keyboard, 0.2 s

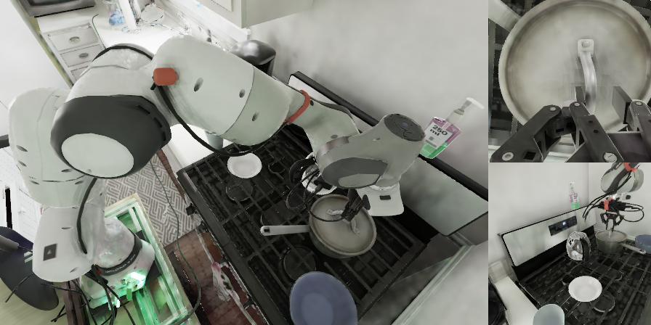R 303 613 299, 8 100 2, 67 -6 74, 36. Camera 793, 0 78 62, 100 0 0

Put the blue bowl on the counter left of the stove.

> a8 r17 s8 e6
